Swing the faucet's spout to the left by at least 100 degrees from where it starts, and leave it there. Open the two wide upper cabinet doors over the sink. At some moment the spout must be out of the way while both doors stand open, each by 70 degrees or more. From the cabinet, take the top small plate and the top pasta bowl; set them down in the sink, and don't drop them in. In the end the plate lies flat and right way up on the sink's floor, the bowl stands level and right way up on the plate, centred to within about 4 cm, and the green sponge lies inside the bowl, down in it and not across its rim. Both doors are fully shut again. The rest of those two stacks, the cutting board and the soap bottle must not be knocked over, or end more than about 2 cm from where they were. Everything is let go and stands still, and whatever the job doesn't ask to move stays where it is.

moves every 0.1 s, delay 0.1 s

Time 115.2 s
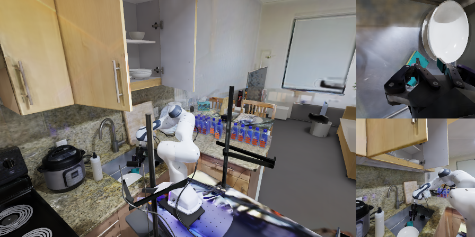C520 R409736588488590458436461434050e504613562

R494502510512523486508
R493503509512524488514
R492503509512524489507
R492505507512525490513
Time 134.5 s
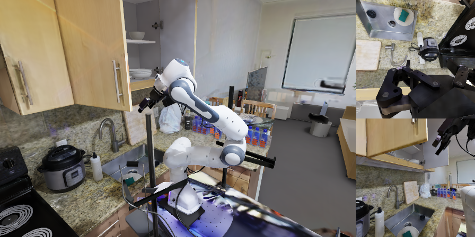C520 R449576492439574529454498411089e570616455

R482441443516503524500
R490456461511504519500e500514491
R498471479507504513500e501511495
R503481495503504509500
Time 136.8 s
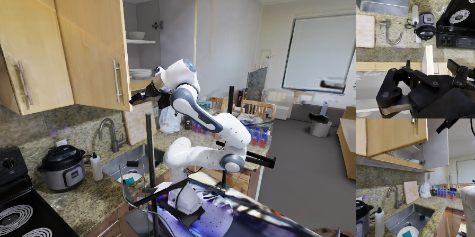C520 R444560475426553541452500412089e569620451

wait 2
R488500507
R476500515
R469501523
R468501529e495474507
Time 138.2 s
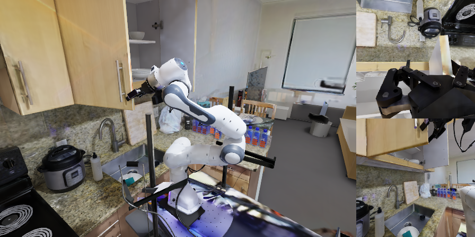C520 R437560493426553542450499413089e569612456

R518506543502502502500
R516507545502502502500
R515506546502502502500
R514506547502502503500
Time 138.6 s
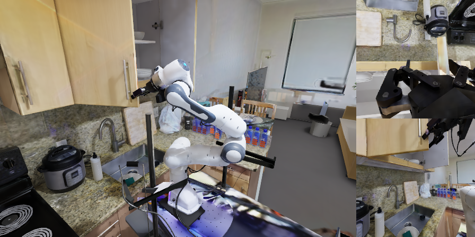C520 R440561506427552544448499414089e571614459

R512505536502502502500
R510505537503502502500
R509505540503503502500
R509505546503503502500
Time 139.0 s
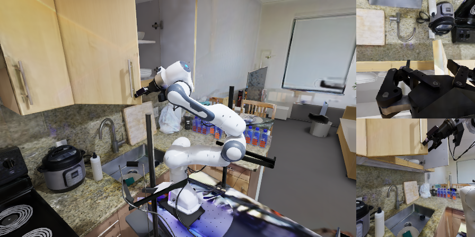C520 R441562518426551545448498415089e572614461

R508504537502503502500
R505504539502503501500
R503503543503503501500
R500503549503504501500
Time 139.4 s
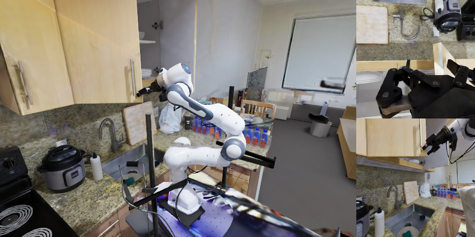C520 R442563529426548546447498416089e572614462

R500503540502503501500
R498504542502503501500
R496503544502503501500e488479491
R495503549503504501500e487475493
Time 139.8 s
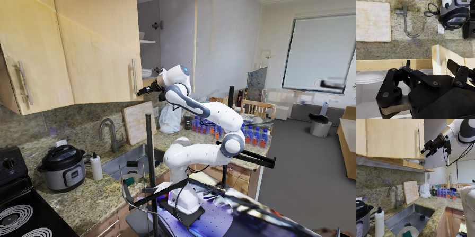C520 R440564540425546547446498416089e571610463

R498503541502504500500
R495504542503504500500
R492503544503503501500
R490503549503503501500
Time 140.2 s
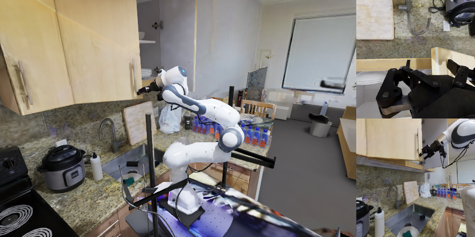C520 R437565552425543550444498417089e568603464

R493503539502503501500
R490503540502503500500
R487501541502502501500
R485500546503502502500
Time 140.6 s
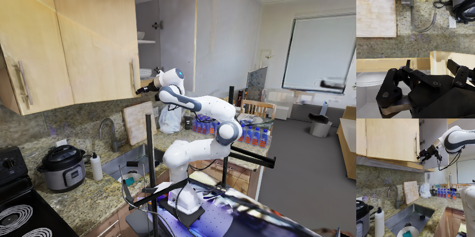C520 R433567562425542551443498418089e565597467

R488498538502502501500
R485497538502502501500
R482496540503502501500
R478496545503502502500
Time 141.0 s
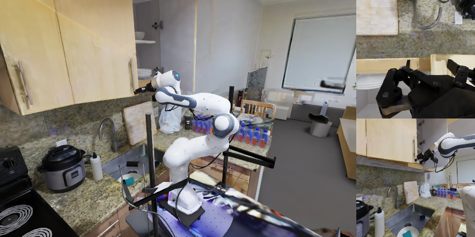C520 R428568571425539553442498418089e561589471

R483496537
R480496538502501501500
R478494539503501501500
R477494540503501502500
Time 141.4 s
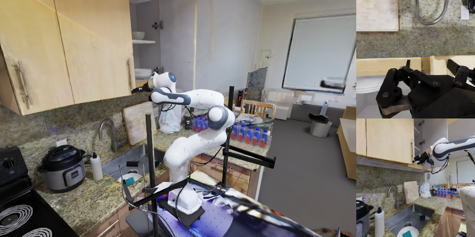C520 R421569580424536554442498419089e555582477

R482494533503501501500
R484494530503502500500e475479516
R486493527503502500500
R488492525502502501500
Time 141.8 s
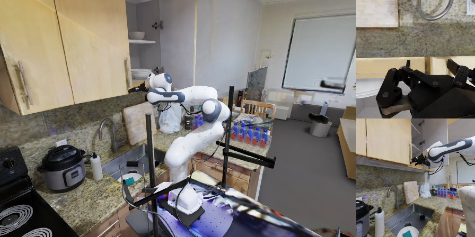C520 R413570588423534555442499419089e548575484

R492493522
R493493519
R495492517501501502500
R496492515
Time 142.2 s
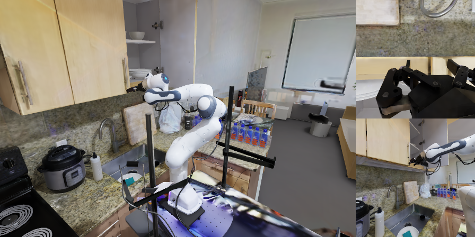C520 R409570592424533555441500419089e544572487

R499493513
R500493512
R501493511
R500493511
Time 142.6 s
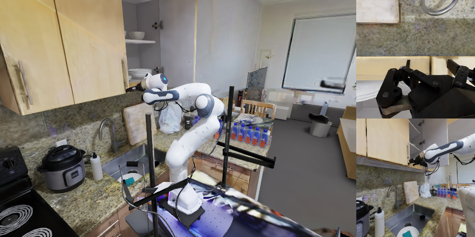C520 R407569594423532556441500419089e542570488

R500493511
R500493511
R500493511
R501493510
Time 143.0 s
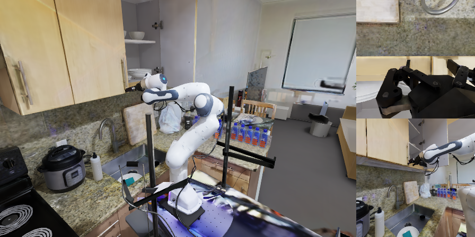C520 R406569595423532556441500419089e541570489

R502493509
R503493508
R503493508
R503493508
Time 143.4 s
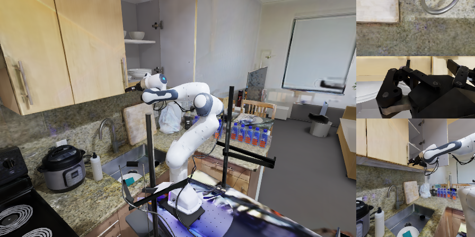C520 R406569595423532556441500419089e541570489

R503493508
R503493508
R503493508
R517493503
R531493498500502501500
R544494492500503501500
R543497489
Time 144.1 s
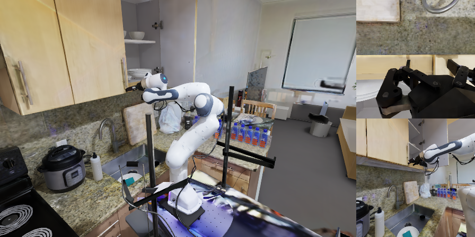C520 R409567596424530557440499420089e543571488

R548501483500503500500
R550504480500503499500
R555505479500504499500
R546506481500503498500
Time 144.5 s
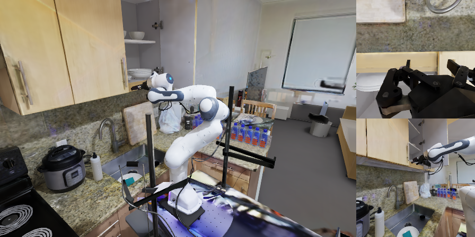C520 R419566595425529559438498422089e548575482

R548506481500503498500
R549506481500504498500
R554506481500505498500
R546506483500504498500
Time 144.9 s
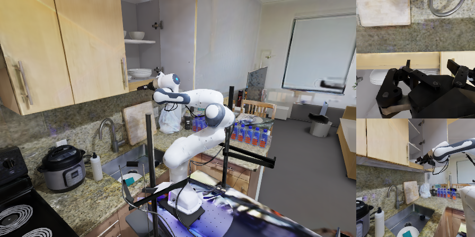C520 R431566592427529562435498424089e554581475

R547506482501504498500
R548506483501505498500
R553506483501506498500
R545506484500505498500
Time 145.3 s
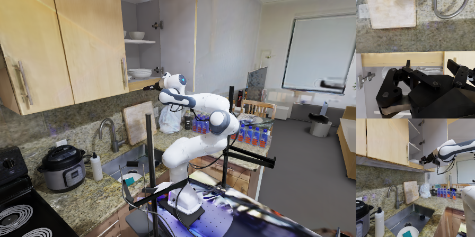C520 R444566590430528566431498427089e559588467

R546506484500505498500
R548506483500505498500
R552506484501506498500
R545507485501505498500
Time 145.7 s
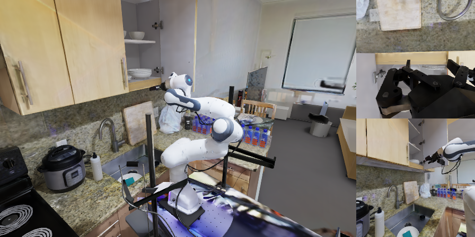C520 R457566588434528569427498431089e562596459

R546507486501505498500
R548508486500505498500
R553508487500506498500
R544508489500505498500e498528470
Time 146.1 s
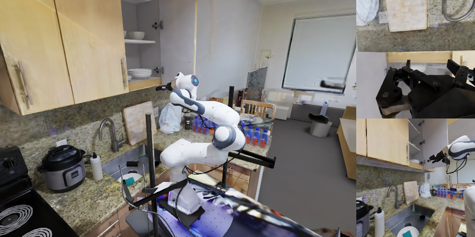C520 R468565587437528572424498435089e563602452

R546507489500506498500e495526470
R547507490500506498500
R551507490499507498500
R543507490499505499500
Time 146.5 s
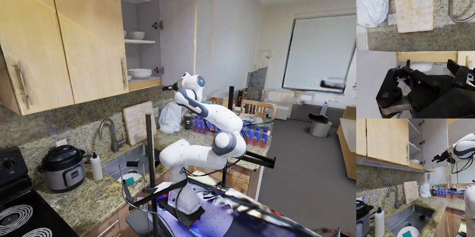C520 R480565586442528576420499440089e562608446

R545505492499506499500
R547503494499506499500e488513476
R553502496498507498500e486509476
R544502496498506498500
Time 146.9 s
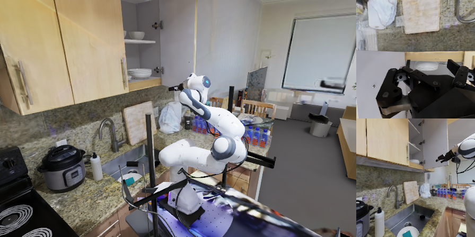C520 R492566586446527580417499444089e561612441

R545501498498507498500
R545500500497507498500
R548500503497508498500
R543500503497507498500
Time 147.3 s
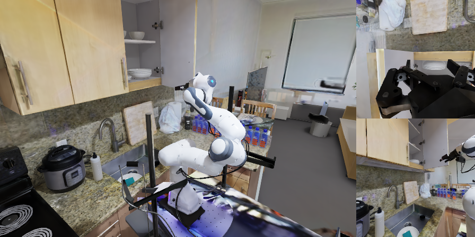C520 R504565587452528583413499450089e558612437

R539500506496507497500e485486491
R533501509496507496500e484481493
R530501510495507496500
R526501510495506497500
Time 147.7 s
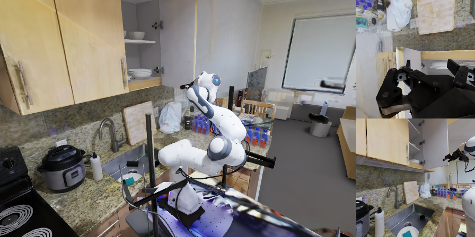C520 R513563589457529585411499455089e556610436

R523501508495505497500
R521501506496505498500
R519502504496504498500
R518502503496504498500
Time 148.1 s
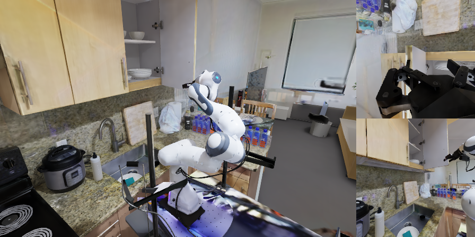C520 R517563592461531587409499459089e554606437

R518502502496504498500
R518502502496504498500
R515503501497503498500
R513503499497502499500
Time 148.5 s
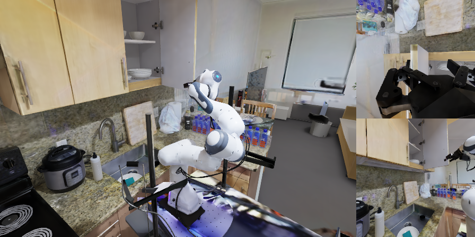C520 R520562594463532587408499461089e554604437

R510504497497502499500
R509504496497502499500
R509504496498502499500
R508504496498502499500
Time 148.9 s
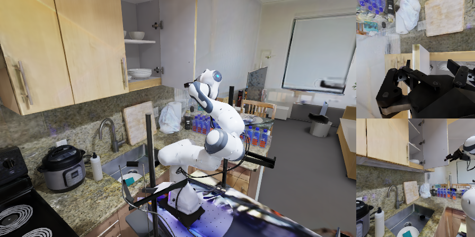C520 R521562594463532587408499462089e553603437

R507503496
R504502497
R501500498
hold
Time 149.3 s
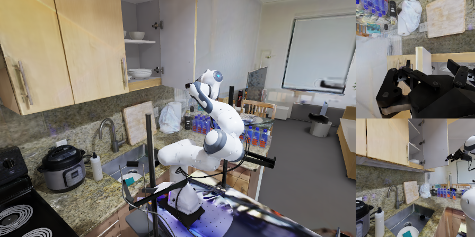C520 R523563593465534587407499463089e552603436

R498498500
R498499500
hold
hold
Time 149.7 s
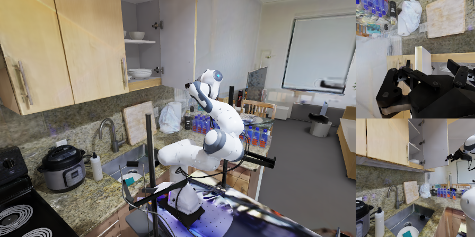C520 R523563593465534587407499463089e552602436

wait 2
R494500513
R488500525
R481499532
R476497536
R476497524500500501500
R479497510
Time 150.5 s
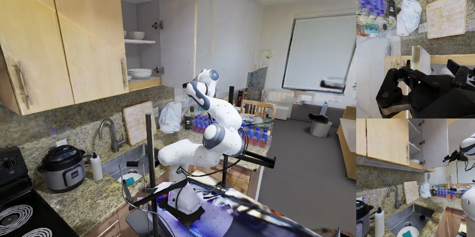C520 R517564600465536586407501462089e551597440

R481496497
R481495490500500503500
R477497483500499502500
R473501478499498502500
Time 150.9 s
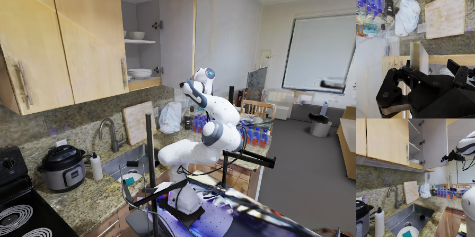C520 R512563600465537586408501462089e550594441

R466504472498497502500
R461505468497497502500
R462506468497497502500
R460507468498496501500
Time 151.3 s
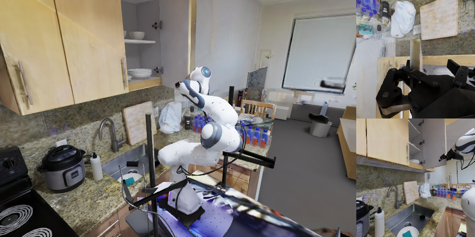C520 R503562595463539584409501459089e549595439

R459507469498496501500
R457507469498496502500
R468506476499497502500
R467506477499497502500
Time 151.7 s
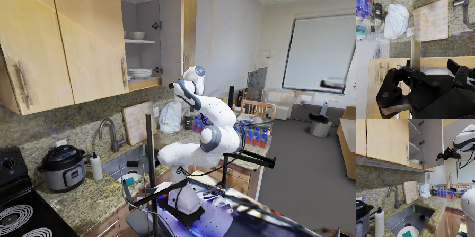C520 R490563587460542581411502455089e548596437

R465506478499496503500
R458506476498495503500
R467505480499496503500
R465504481499496503500
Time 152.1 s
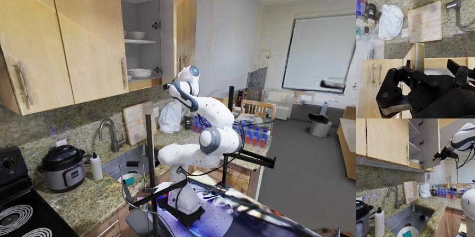C520 R481564583458544579412502452089e547597436

R461504482499495503500
R454503481500494503500
R464503484500495503500
R461503487500494503500
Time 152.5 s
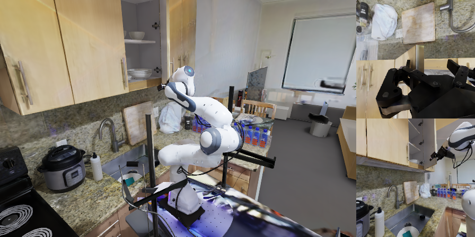C520 R471565579454545577415502448089e548596437

R459502490500494504500
R452501492501493504500
R462499495501495504500
R460500497501495504500
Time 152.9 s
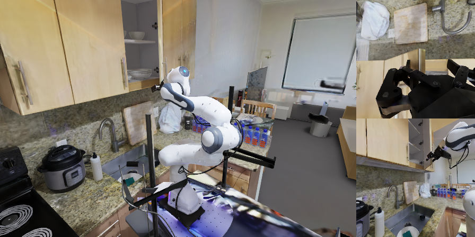C520 R460566575449545573418502443089e549594440

R458499499502495504500
R452499498502493505500
R461499499502495504500
R459499500502494505500
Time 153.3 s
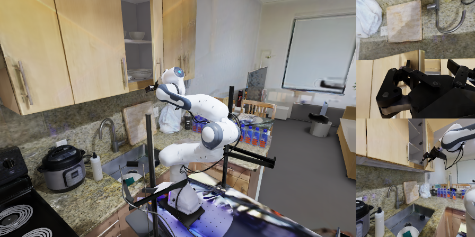C520 R449567575445545571422502438089e549590444

R457498502502493505500
R451498503502492505500
R462498502502494505500
R460497505502493505500
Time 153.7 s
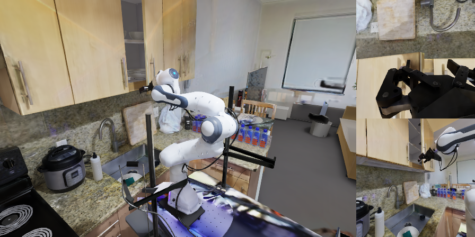C520 R437568576440543567426502433089e548585450

R459495508502492505500
R454494511503491506500
R464493509502492505500
R462493513503492505500
